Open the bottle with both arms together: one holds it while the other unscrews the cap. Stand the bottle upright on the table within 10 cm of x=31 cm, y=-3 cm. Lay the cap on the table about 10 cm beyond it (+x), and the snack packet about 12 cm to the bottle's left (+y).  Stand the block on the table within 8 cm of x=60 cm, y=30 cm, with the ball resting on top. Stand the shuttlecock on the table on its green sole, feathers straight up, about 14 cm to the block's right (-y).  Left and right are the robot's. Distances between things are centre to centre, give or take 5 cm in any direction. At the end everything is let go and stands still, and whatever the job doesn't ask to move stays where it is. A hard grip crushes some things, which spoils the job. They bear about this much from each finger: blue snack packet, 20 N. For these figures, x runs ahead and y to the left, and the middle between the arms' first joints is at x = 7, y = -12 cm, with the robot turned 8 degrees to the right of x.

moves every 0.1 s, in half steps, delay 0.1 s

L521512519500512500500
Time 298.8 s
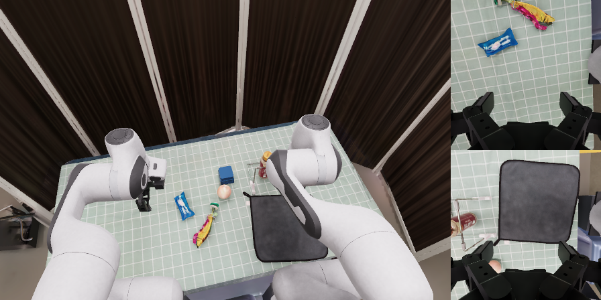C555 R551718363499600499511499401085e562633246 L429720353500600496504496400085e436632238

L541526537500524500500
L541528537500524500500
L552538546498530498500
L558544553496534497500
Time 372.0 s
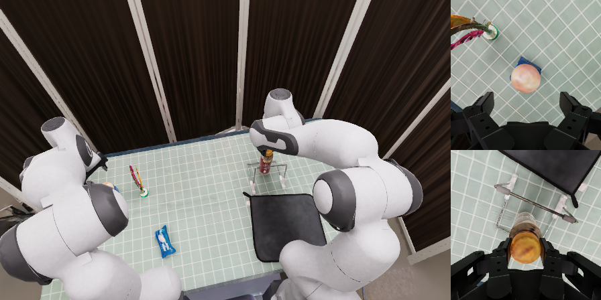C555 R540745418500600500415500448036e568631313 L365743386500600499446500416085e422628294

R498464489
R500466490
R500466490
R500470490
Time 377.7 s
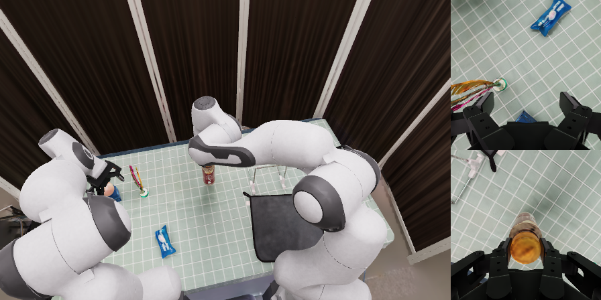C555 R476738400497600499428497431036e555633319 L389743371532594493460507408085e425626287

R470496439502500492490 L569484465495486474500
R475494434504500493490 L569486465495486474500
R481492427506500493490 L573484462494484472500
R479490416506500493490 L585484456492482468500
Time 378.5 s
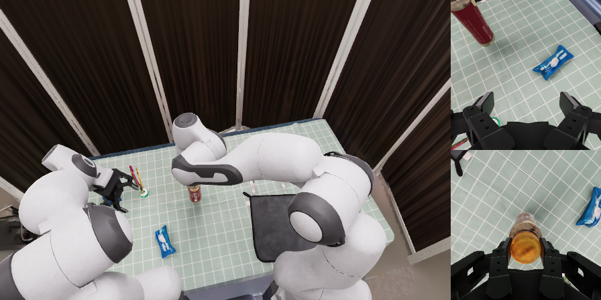C555 R463738381497600496432494427036e550630312 L406744362552585492472508404085e427625281

R513496435510496490490 L563494470493486474500
R521498437515496489490 L563498470495486474500
R524498432515496489490 L567502471496484471500
R521498421512494490490 L576506467495482466500
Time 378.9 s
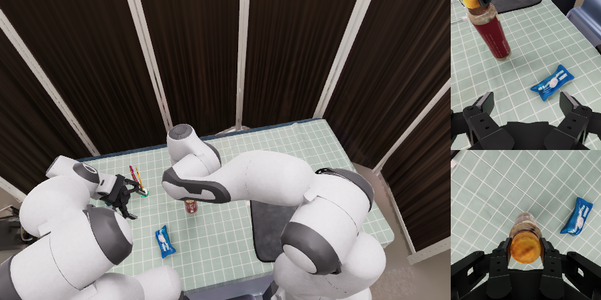C555 R459738369496600494434493425036e544627299 L414746356562578492479507402085e428625280

R522496441514496491490 L561502474496486473500
R525496440514498491490 L558508475497488473500
R526498436514498493490 L562514478498488469500
R524502423511496494490 L568524475497486465500
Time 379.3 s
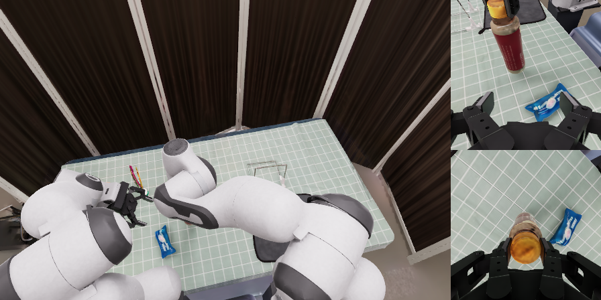C555 R458739356497600495437495423036e539627283 L423750351572569495489505401085e427625280

R524500444509498494490 L553520482498490471500
R525510458511498494490 L551528482496490471500
R526520475509500494490 L550530488496490471500
R524526483509500496490 L551532488496488469500
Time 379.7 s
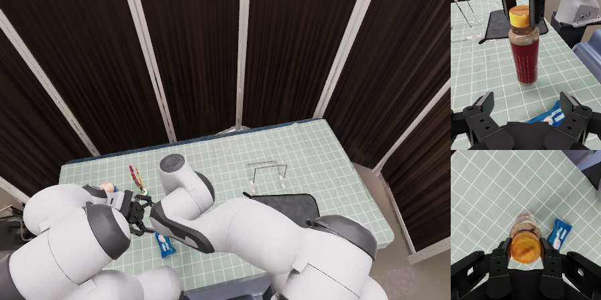C555 R458741346499600496439497421036e538628273 L431754346580560498495503400085e426625283

R519530486507500497490 L547532489498490471500
R516520491506502499490 L534520495499492477500
R513516495506502499490 L529514500500494480500
R511514498506502499490 L523508505502494482500
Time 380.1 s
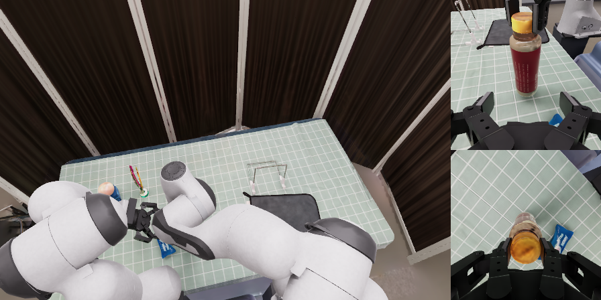C555 R460745343500600497439498420036e538628272 L436759343585552500499501400085e423627288

R510512500506502499490 L523506505502494482500
R510512500 L523506505501494484500
R510512502 L522506504501494484500
R510514502 L522506504501494484500
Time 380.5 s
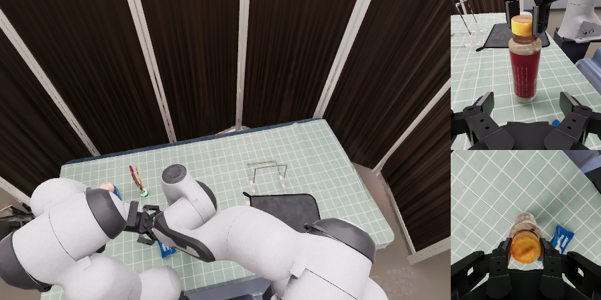C555 R460746343500600498440498420036e538628272 L439761341588548501502499400085e421628292

R510512502 L517502508503496486500
R509514504 L512500509502496488500
R509516506 L510496512504496491500
R509514506 L509494514504496491500
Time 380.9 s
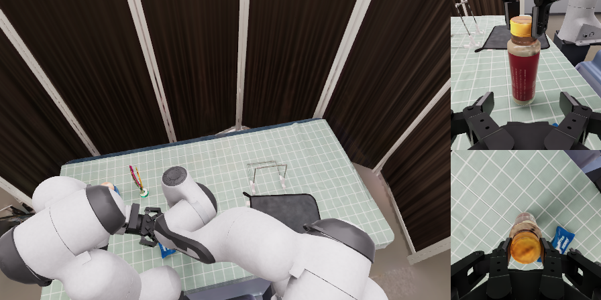C555 R460747342500600499440499420036e538628271 L441763340589546501502498400085e421628294

R507512506 L507492514504496491500
R507508506 L507492514504498491500
R507508506 L506496511504498493500
R507506506 L502500509
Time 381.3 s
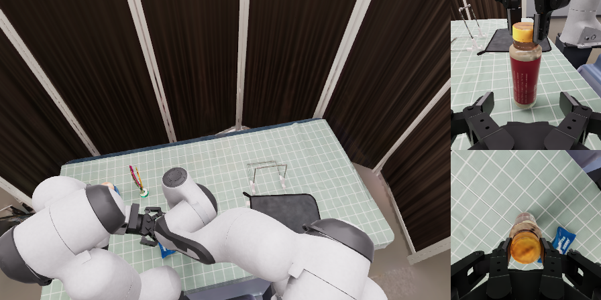C555 R460748342500600499440499420036e537628271 L441762341590544503504499400085e420628295

R507506506 L500500508
R505506505 L499500506
R504506503 L497500505
L497500504
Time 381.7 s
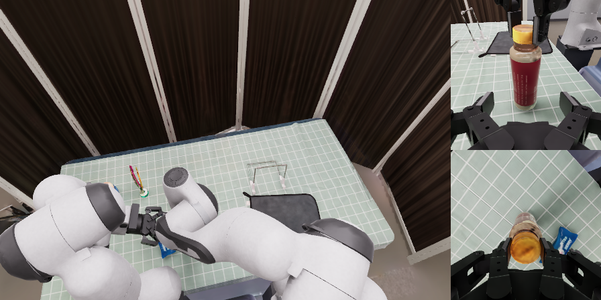C555 R461749343500600500440500420036e537628272 L442762342591542504504500400085e420629296

hold
hold
hold
hold
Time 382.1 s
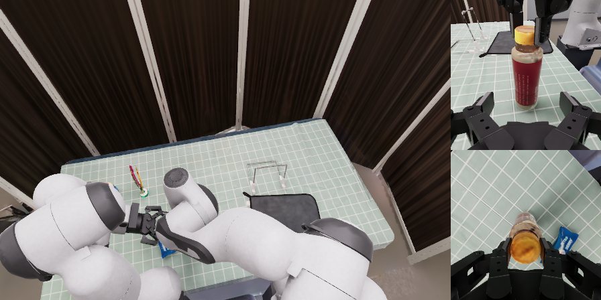C555 R461749343500600500438500421036e537628272 L442762342591542504504500400085e420629297

L529512500
L555524501
L560526498
L571538490
L578546490499502506500
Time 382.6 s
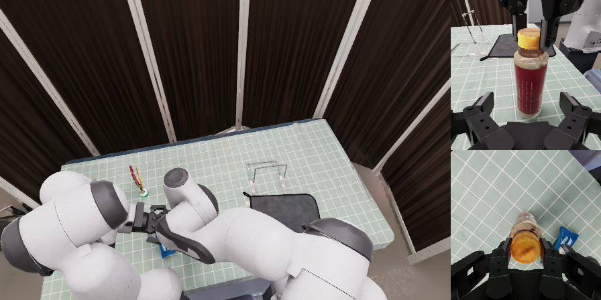C555 R461749343500600500439500421036e537628272 L448763344592540504505500400085e421630299

L576548489499502506500
L568544488499502506500
L558540487499502506500
L539530490499500506500
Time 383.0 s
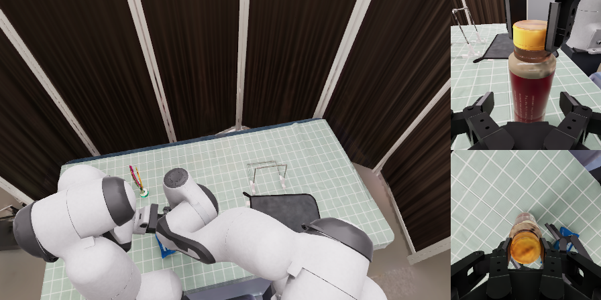C555 R461749343500600500439500421036e537628272 L459768344592540504504500400085e423631304

L525524489499500506500
L513516488501500506500
L504512489501500506500
L502510490501500506500
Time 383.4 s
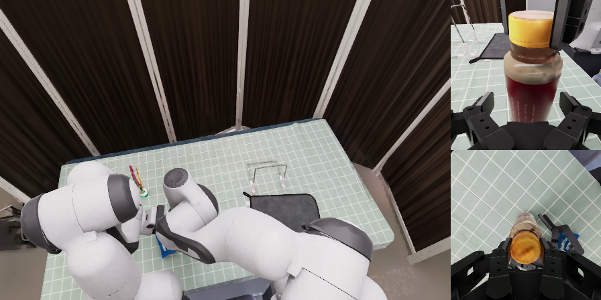C555 R461749343500600500439500421036e537628272 L463771344592540504504500400085e424632307

L500508490501500506500
L500508490501500506500
L500508490499500506500
L502506490499500506460
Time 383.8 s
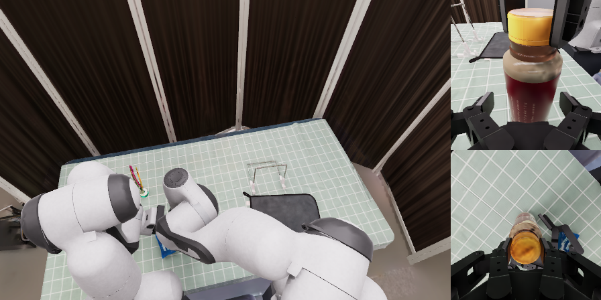C555 R461749343500600500439500421036e537628272 L463771344591540504504500400085e424632307

L502502492499500504460
L501498496500500502460
L498496500502498500460
L498494502502498500460
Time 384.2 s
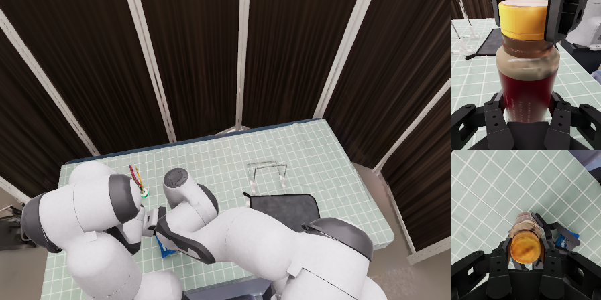C555 R461749343500600500439500421036e537628272 L464773343591542503503499400052e424632307

L498494500500498500460
L498494500500500500460
L498494500500500500460
L500494500
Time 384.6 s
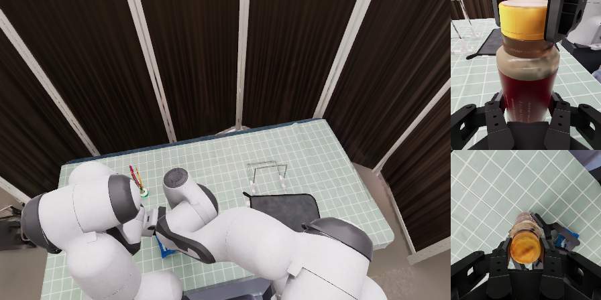C555 R461749343500600500439500421036e537628272 L463773343591542503504500400051e424632307

L500496498
L500496498
L503496496
R502500498500476500490 L503496496
R502500498500452500490 L503496496
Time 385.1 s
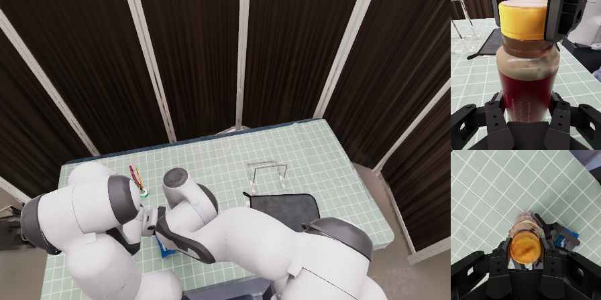C555 R461749343500600500439500421036e537628272 L463772343590543504504500400051e424632306

R502500498498412500490 L502496498
R502500500498382500490
R502502500498362500490
R500504498498354502490
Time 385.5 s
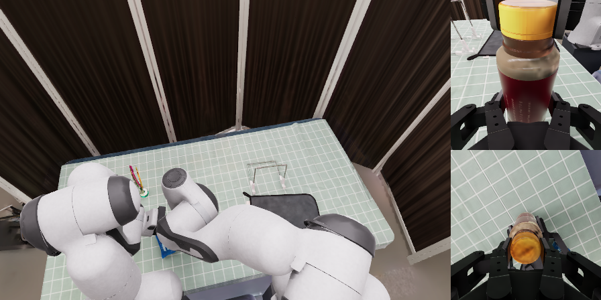C555 R461748343501600501478501403036e539627274 L463772343590543504504500400051e424632306

R500504498498364502490
R498504498498376502490
R498502498500400500490
R499500496500418500490
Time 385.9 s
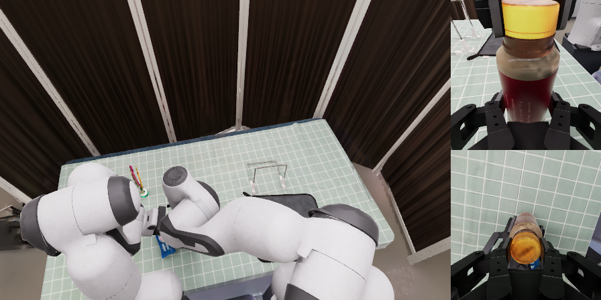C555 R461748343501600500544500410036e541626278 L463772343590543504504500400051e424632306

R499498496500430500490
R500496498500436502490
R500494498500438502490
R500494498500438502490
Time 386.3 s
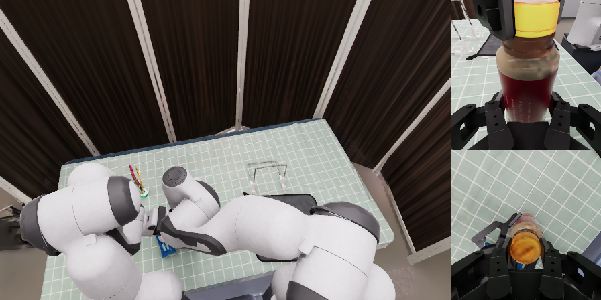C555 R461748343500600501572500431036e542626279 L463772343590543503504500400051e424632306

R501494496500438500490
R501494496500440500490
R500492498500440500490
R502492498498438500490
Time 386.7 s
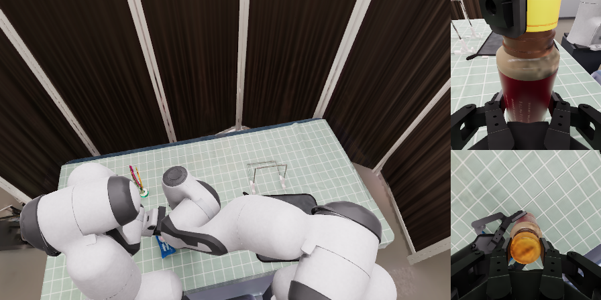C555 R461747343500600501589501454036e543626279 L463772343590543503504500400051e424632306

R502492498498438500490
R502492498498438500490
R502490498498438498490
R502490498498438498490
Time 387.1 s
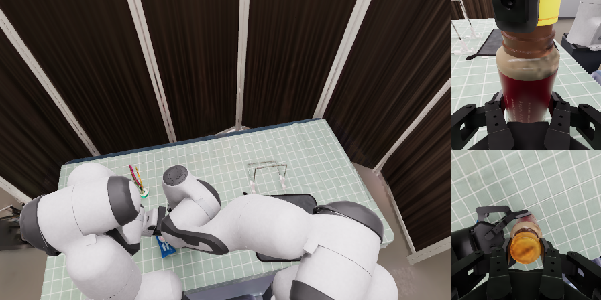C555 R461746343499600501598501479036e543626279 L463772343590543503504500400051e424632306

R502490498498440498490
R502490498498440500490
R502482498498452500490
R502476498498466500490
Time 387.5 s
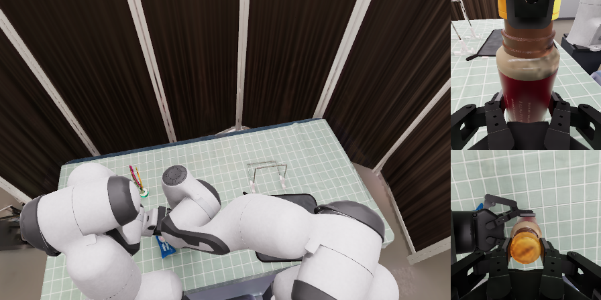C555 R461746343499600501599501511036e544626279 L463772343591542503504500400051e424632306

R503474496498478498490
R503472496498486498490
R503470495500490498490
R506468493500490498490
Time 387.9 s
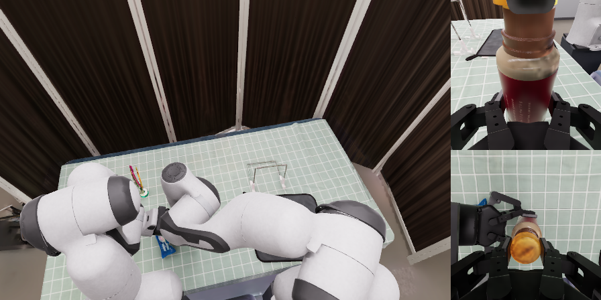C555 R461744343499600500598501519036e545626279 L463772343591542503503500400051e424632306

R508468491500492498490
R510472490500492498490
R512476490500492498490
R513480488500492498490
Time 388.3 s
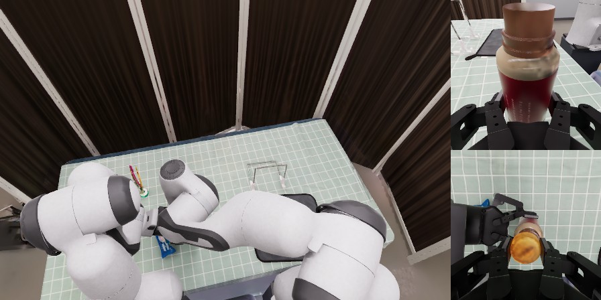C555 R460742344499600500598501520036e545626280 L463772343591542503503499400051e424632306

R513482486500494498490
R513482486500494498490
R513482486500494498490
R511482488
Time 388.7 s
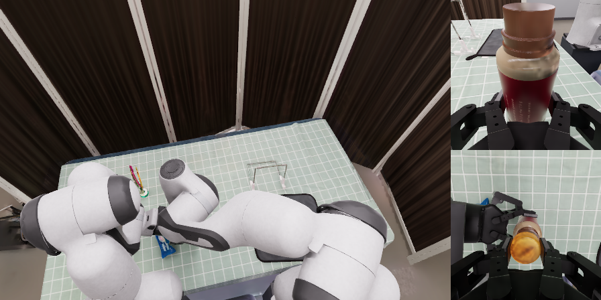C555 R460741344500600499598500522036e545626279 L463772343591542503503500400051e424632306

R508486491
R504494493
R503502495
R505508497
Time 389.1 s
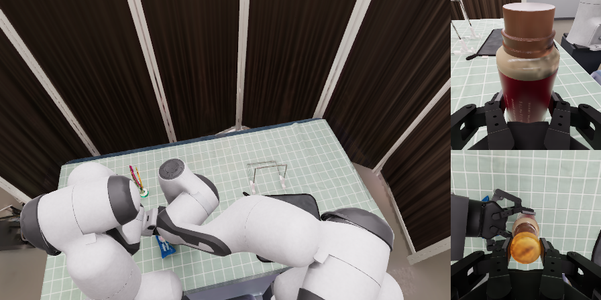C555 R461738343500600500597500524036e546626276 L463772343591542503503499400051e424632306

R502510498
R500506500
R498504502
R495502503
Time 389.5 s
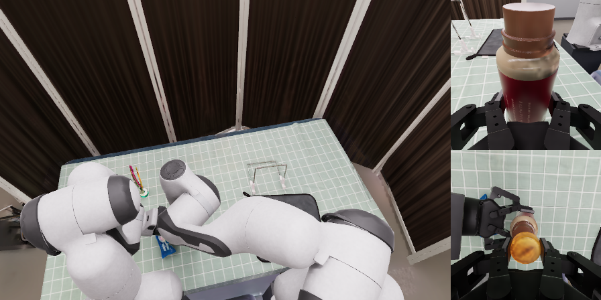C555 R462739342501600500597500523036e546626275 L463772343591542503503499400051e424632306

R495502503
R495502503
R495502503
R495502503
R498502502
hold
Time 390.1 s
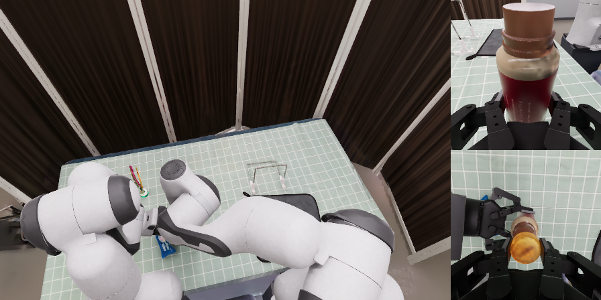C555 R462739342500600500597500523036e546626275 L463772343591542503503499400051e424632306

hold
hold
R492502529 L500500500500498500534
R486502558 L500500500500500500534
R485504560 L500500498500500500534
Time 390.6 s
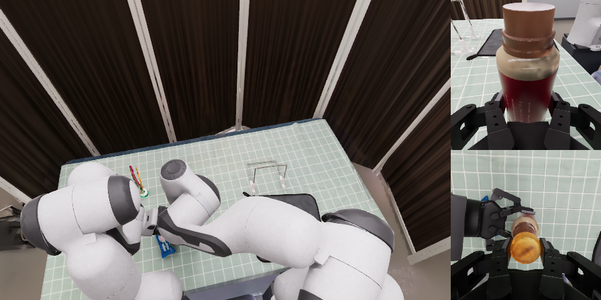C555 R462739343499600500597500523036e546626276 L463772343591542503504499400054e424632306

R479504579 L498502498500500500527
R475506591 L496504497502500502514
R469506598 L496504497
R467524597 L496504497
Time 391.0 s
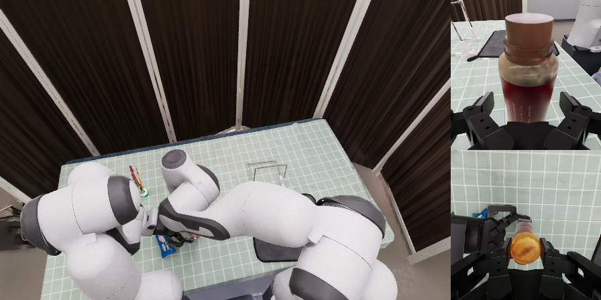C555 R460739353499600501597501523036e544626284 L464771343591541503504500400085e424632306

R468544594 L498504498
R470554584 L498504498
R473574560 L480494496
R479584541 L460484496
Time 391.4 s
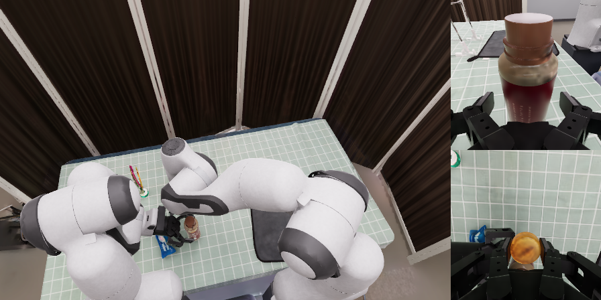C555 R458743364499600500597501525036e542627298 L463771343591541503504500400085e424632306

R483588525 L446474495
R487592516 L430460494
R487592512 L419444495
R488592510 L417438497
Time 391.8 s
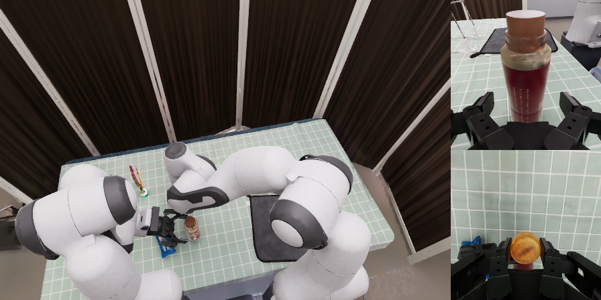C555 R457758368499600499597501524036e540632312 L456770343590543504504501400085e422631304

R490594508 L415434497
R492592507 L419436495
R492584507 L426440493
R492562507 L444452493494500501500
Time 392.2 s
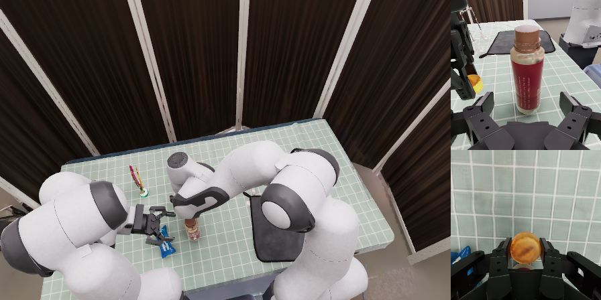C555 R457772368499600498597501524036e537638322 L444763343591542505504503400085e420629298

R492550509 L455458493494502501500
R491538512506502499490 L461464490492502500500
R491532514506504499490 L465466491492502500500
R489528514506504499490 L467468491494502501500
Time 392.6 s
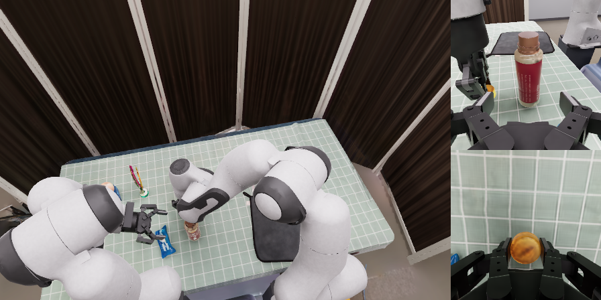C555 R457780367499600498597501524036e535641326 L438760343590542506505503400085e420628294

R489520512505504497490 L473472490494502499500
R489518512 L482476488494502499500
R489516514 L488480487494502501500
R488518518 L492484488492502500500
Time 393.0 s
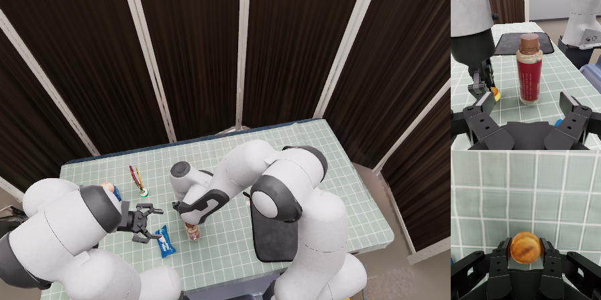C555 R457784367499600498597501524036e533643328 L434758343591542506505503400085e419628293

R488516518 L492484488492502500500
R486516518 L492484488494502501500
R486516518 L493484492
R487510516 L497488495
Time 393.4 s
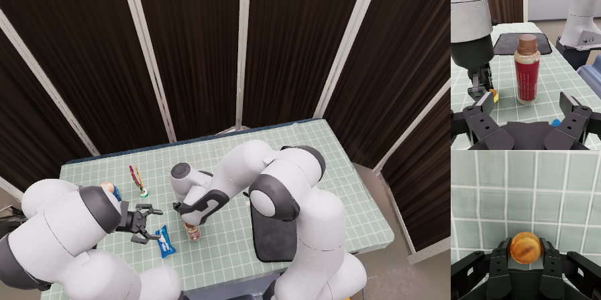C555 R457786367500600498597501524036e532644329 L434757342591542504504501400085e419628293

R487508516 L500492498
R487504516
R486502518 L504502499
R488500518 L505504497
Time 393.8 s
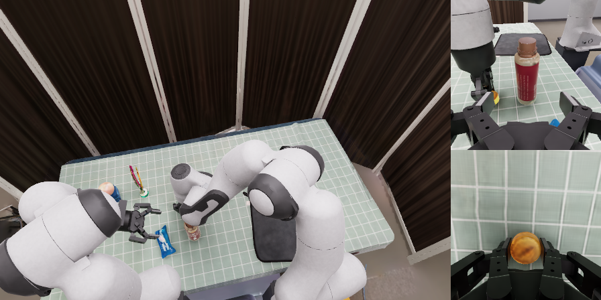C555 R457787367500600498597501524036e532645330 L433755342590543504505500400085e420628291

R488502518 L505504497
R489502514 L503504496
R492504509 L503504496
R497502504 L500504498
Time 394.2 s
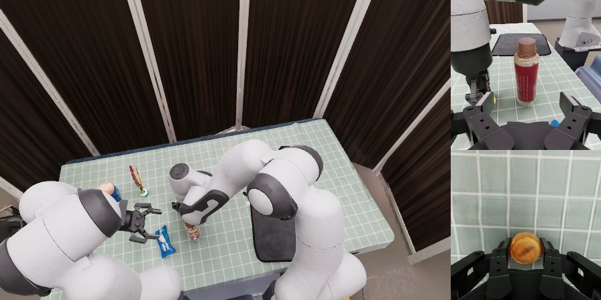C555 R456787369500600500597500523036e532645330 L433755342590542504504500400085e420628291

L500504500
R504498499
R504496499
R504496499
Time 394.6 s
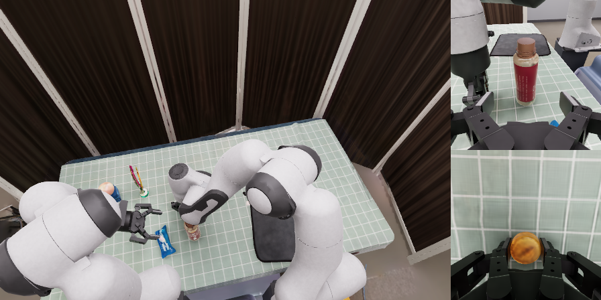C555 R455788369500600500597500523036e531646331 L434755342591542504504500400085e420628291

R504496499
R502496498
R502496498
R502496498
R502496498
R502496498500498500526
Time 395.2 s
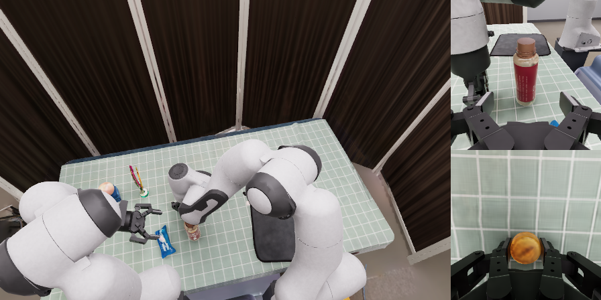C555 R455788369500600500597500523036e531646331 L434755342591542504504500400085e420628291

R502496498500498500526
R502496498500498500526
R502496500500498500518
R502496498500500500505
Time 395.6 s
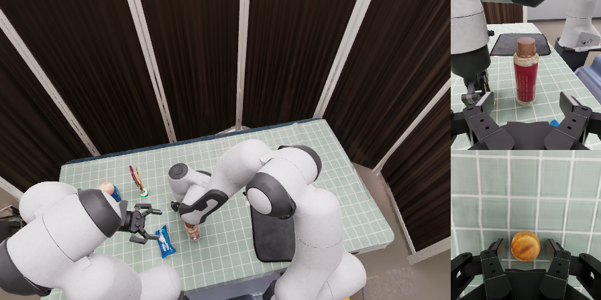C555 R455788369500600500597500523059e531646331 L434755342590542504504500400085e420628291

R502496498
R502496498
hold
hold
hold
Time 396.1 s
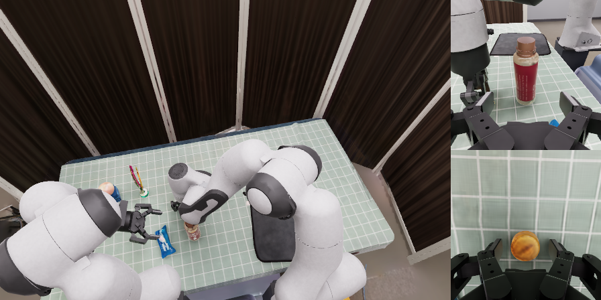C555 R456787369500600500597500523062e531646331 L434755342590543504504500400085e420628291

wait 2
R502472498
R502444498
R502408498
R502380498
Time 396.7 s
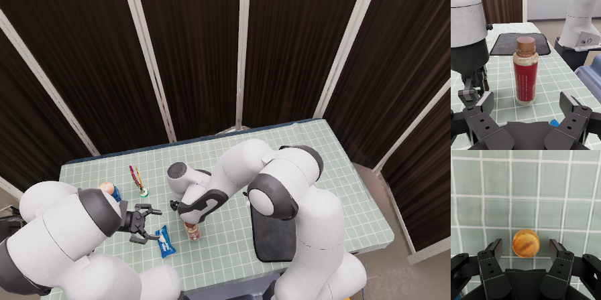C555 R455784369501600500597499523062e532644329 L434756342590543504504500400085e420628291

R506368499
R509366498
R509388496
R509410496
